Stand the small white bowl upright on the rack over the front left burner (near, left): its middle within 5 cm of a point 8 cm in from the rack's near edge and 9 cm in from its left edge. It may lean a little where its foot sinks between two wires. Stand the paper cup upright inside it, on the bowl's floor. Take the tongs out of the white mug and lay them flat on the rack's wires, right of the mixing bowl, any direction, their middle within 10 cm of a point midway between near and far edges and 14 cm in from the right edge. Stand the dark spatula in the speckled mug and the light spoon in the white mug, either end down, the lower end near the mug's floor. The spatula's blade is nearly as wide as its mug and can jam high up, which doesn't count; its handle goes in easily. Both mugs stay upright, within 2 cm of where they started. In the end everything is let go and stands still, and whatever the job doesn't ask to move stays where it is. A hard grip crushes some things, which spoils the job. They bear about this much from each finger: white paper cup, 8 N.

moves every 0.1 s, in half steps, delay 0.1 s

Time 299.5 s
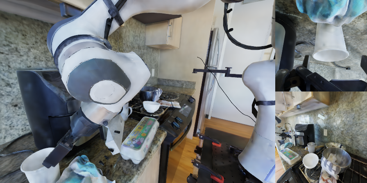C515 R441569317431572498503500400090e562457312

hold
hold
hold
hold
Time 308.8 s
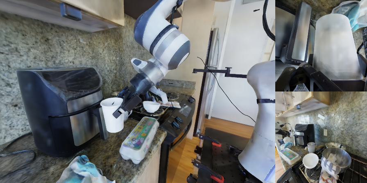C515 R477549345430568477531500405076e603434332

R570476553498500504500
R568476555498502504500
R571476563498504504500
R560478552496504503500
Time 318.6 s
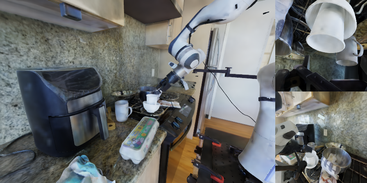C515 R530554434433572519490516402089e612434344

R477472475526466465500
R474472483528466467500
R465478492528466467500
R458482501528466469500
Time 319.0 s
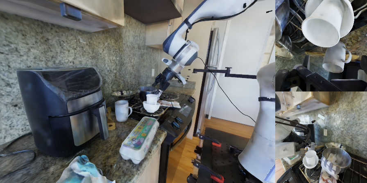C515 R526551430443581516514528405089e613434342

R448490512526466469460
R440496527526466467460
R428508542524466467460
R418518548522464464465
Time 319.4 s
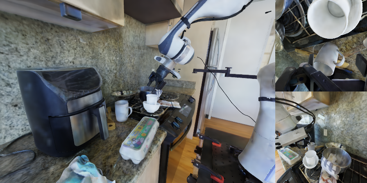C515 R519550429452586516537536414071e610434342

R409528555518464466474
R404534561516466466484
R417530554513474473494
R415534552513474475500
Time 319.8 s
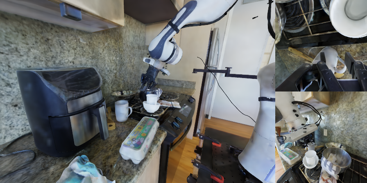C515 R508553435464592516561536429040e597438347

R410534548511472477500
R419528539511472479500
R411530536511468479500
R407534533511462479500
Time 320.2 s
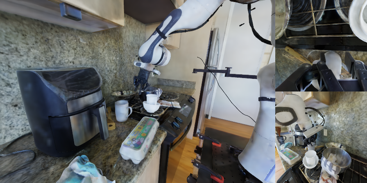C515 R499557439471594516571532438040e586442351

R418530528510468483500
R412534526510464483500
R409540523508458483500
R423532519508466487500
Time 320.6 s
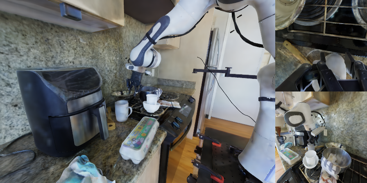C515 R488563442476596514585527455040e576449355

R417536516508462487500
R413542516508458487500
R428532513505466489500
R422538511503462488500
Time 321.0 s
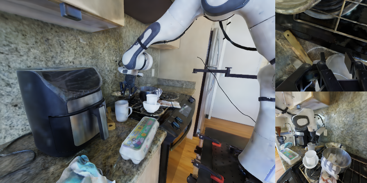C515 R478568442479597512593523473040e568456358

R416542508503458488500
R431534508503466490500
R423538507505462493500e463568542
R421542505503460490500e463572542
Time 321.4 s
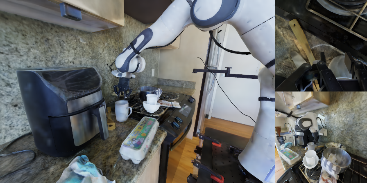C515 R469573441482598510598519491040e563463362

R433534504503466492500
R435532504503470494500
R439530503503472494500
R444528499503472494500
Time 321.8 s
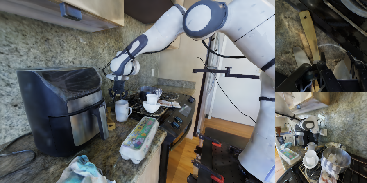C515 R461578440484598507598516508040e559471365

R448526500502476496500
R457520503502482496500
R463518504500486498500
R469514504500486498500
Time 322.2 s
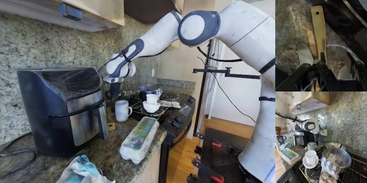C515 R456581439485599506597514519040e556476367

R469514502500488498500
R471514503502488498500
R472514501502488498500
R474512499502490498500
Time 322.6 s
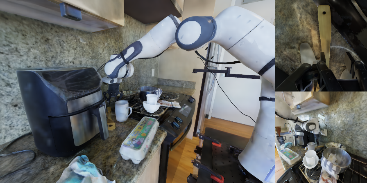C515 R453582439485599505596513525040e554480368

R478510499500494498500
R484506502
R487504505
R489504505
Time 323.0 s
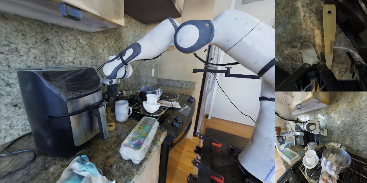C515 R452583439486599504595513528040e553482369

R492504503
R492504501
R494502499
R496502500
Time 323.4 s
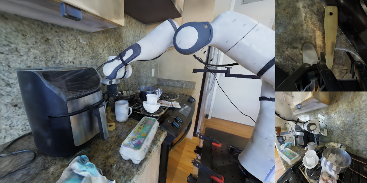C515 R451583439486599504595512529040e553483370

hold
hold
hold
hold
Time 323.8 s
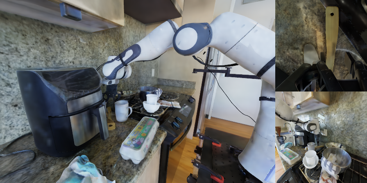C515 R450584439486599505595512528040e553484370

hold
R500522500500496500500
R498548502500494500500
R494564503500494500500
R489572507502494500500
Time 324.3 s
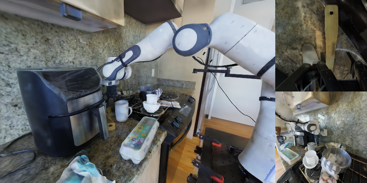C515 R451586439487599504595512528040e553485370

R485560510504494502500
R482548512503494504500
R482532512503494504500
R482520512503494506500
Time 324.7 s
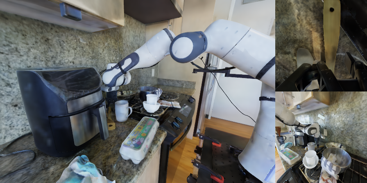C515 R451596439489599503595510528040e551491371

R485514510503494506500
R487510510503494506500
R489508509503494504500
R489504507503494504500
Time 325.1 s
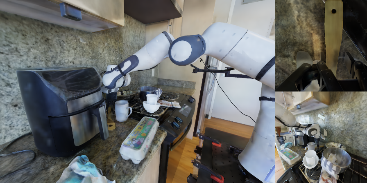C515 R450598439488599503595511528040e551493372

R489504507503494504500e505504511
R491502507503494504500e505504511
R491502507502496504460
R493502505502498504460
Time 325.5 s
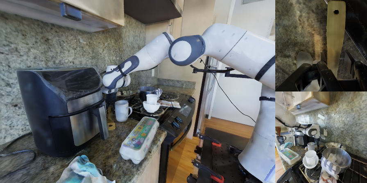C515 R449598440487599504595511530036e551494373

R496502503502498502464
R496502500502498502474
R498502498500498500478
R500502498500500500478
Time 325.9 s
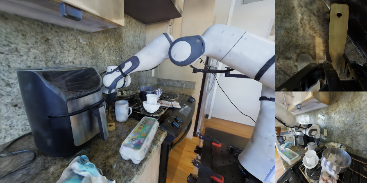C515 R449598440486599504594512530023e551494373

R502502498500500500478
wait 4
R511490495500496500490
R517478492500494500490
R521456490500494498490
R526436489
R522408487
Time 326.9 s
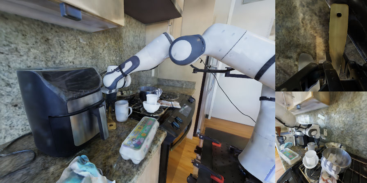C515 R449597440485599505594513533023e552493373

R522388487
R522372485
R526366481495498495490e537416490
R526372481495498495490e537422492
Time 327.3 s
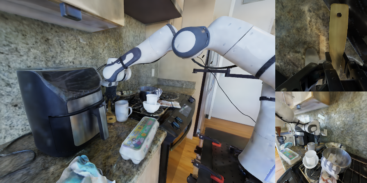C515 R448584441483598506593513534023e554486372

R528384481495500495490
R528420483495502493490
R526454483495502493490
R522480483497504494490
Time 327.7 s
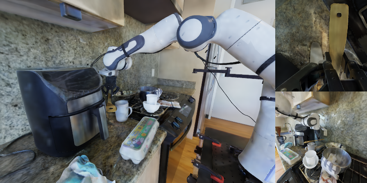C515 R449569441483598506592514535023e557479372

R520492484497504494490
R520492486497504494490
R518488488497504496490
R516486488
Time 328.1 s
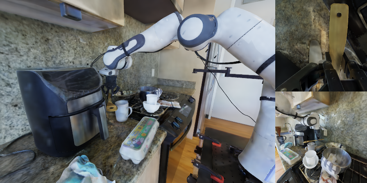C515 R450569440484599505593513535023e557478371

R513486492
R509490493
R504496497
hold
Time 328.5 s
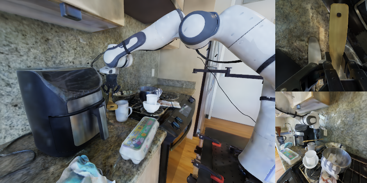C515 R451567439486599504593512534023e558476371

R500504500
R498504502
R496502502
R496500503
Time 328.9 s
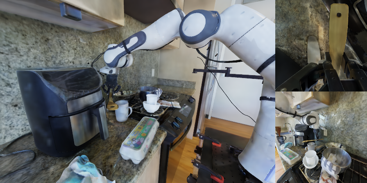C515 R452567439486599504593512534023e558475370

R496500503
R496500503
R496500503
R496500503
R496500503
R496500503
R496500503
R496500503
R496500503
R496500503
R496502503
R496502502
R498502502
R498504502
R514478500512498499490
R531452498522498499490
R556420491537496496490
R579392479543496493490
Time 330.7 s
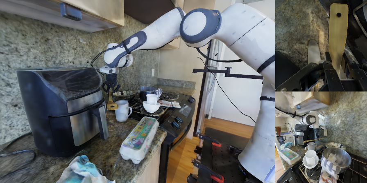C515 R451564441485598511593511536023e559473369

R597376467547496494490
R607372463547498496490
R611380461547498498490
R612390459546498502490
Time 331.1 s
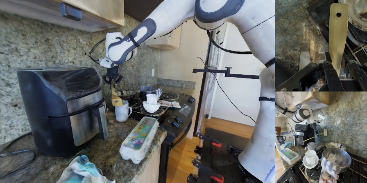C515 R457547441486592536592499540023e566458358

R604402460546496504490
R594410459543494507490
R580422457541494513490
R568428458540494517490
